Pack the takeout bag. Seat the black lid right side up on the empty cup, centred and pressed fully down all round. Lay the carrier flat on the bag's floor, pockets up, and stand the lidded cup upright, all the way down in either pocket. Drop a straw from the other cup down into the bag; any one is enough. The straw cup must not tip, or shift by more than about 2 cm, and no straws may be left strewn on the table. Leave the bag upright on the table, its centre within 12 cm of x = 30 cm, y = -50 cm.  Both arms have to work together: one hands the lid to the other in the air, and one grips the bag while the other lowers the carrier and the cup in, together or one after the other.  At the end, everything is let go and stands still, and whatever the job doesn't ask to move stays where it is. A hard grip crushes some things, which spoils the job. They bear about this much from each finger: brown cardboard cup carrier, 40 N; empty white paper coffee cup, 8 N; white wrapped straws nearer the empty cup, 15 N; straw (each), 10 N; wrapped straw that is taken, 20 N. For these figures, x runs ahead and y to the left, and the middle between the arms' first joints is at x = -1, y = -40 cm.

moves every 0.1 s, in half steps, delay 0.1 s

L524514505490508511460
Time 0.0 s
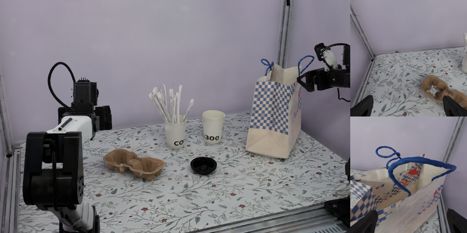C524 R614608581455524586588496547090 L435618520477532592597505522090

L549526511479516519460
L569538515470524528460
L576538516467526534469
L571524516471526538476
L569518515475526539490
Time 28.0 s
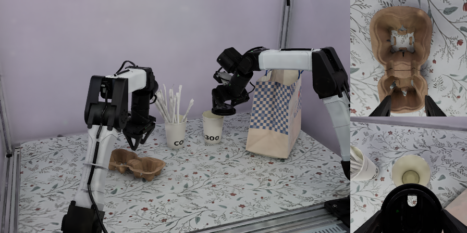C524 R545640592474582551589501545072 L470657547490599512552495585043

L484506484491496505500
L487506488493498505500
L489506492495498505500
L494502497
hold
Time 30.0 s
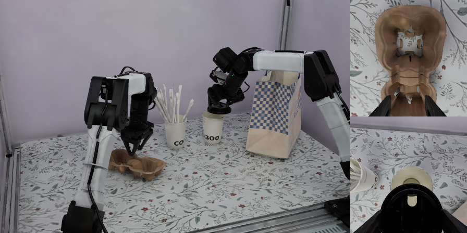C524 R541642600473582551590502544072 L468663546487599508550500587043

R475522547 L490558513
R484520526 L493548509
R490520513 L493544505
R496520501 L494536501
R496520501 L494528499
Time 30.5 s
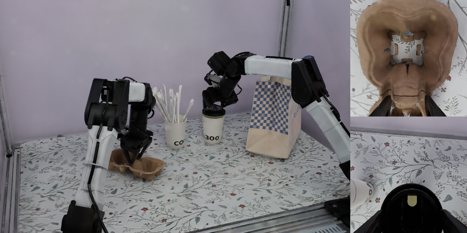C524 R537647608473582551590502544072 L467670547488599509549498587043

R498526500 L494522497
R498528500 L495518495496504499500
R498524500500498500500 L495518493494504499495
R503522494 L493518491494504499495
R508528489495498493500 L495516491487504488491
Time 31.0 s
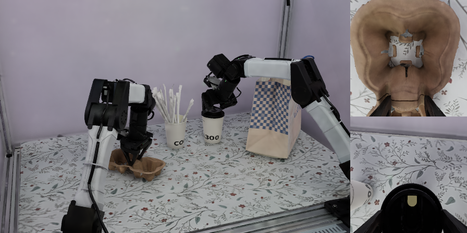C524 R537650609472581552590502544072 L467672548488599509550498587040

R510534485493498493500 L499512492481502475494
R512534483493498491500 L505504495477502465500
R512536483491498491500 L509500495473502458500
R515542482489498488500 L512500489472504454500
R517546480489498488500 L514500484470504452500
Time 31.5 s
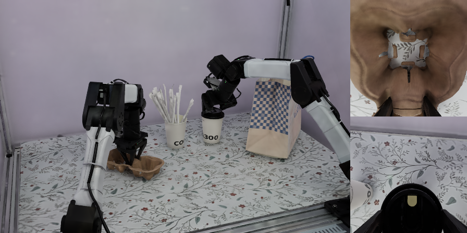C524 R536651609472581551589502545072 L465673549502600501550499587034

R519550478488498486500 L515500482477504465500
R519556476486498486500 L515500482483504476500
R522562473484498484500 L515500482488504486500
R524566471484498484500 L512500483491504493500
R524566473484498484500 L512500483491502493495
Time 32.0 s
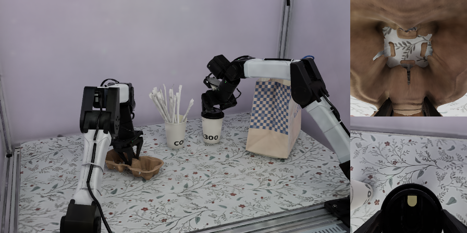C524 R536651609472581551589502545072 L465674549517598493551498586034

R524566473484498484500 L512500483491502495495
R524566473484498484500 L512500485491500495495
R524566473484498484500 L512500485493500495505
R524566473482498483500 L512500485493500495500
R524566473482498483500 L510500487495500495500
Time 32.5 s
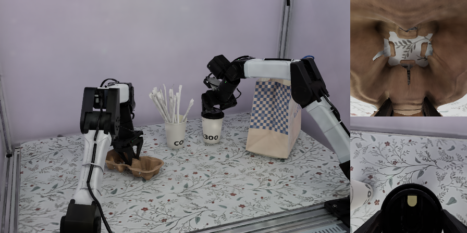C524 R536651609472581551589503545072 L466673548518598491551499586034

R524564473484498484500 L505502491
R524566473484498484500 L501502496
R524564473484498484500
R524566473482498483500
R524566473482498483500
R524566471484498484500
R524564473484498482500
R524566473482498483500
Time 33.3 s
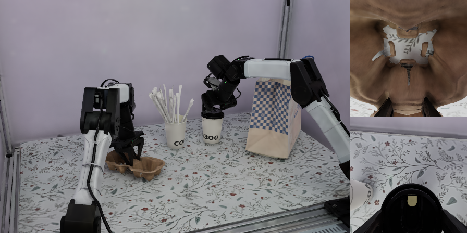C524 R536651609472581551589503545072 L467673547520597489551499586034

R524566473482498483500
R524566471482498483500
R524564473484498482500
R524566473484498482500
R522556475486498484500 L498476500
R519546478488498486500 L498450498
R517540480489498488500 L501422490506508501500
R517534482489498488500 L505400491512514502500
R514530484491498489500 L507398495518518500500
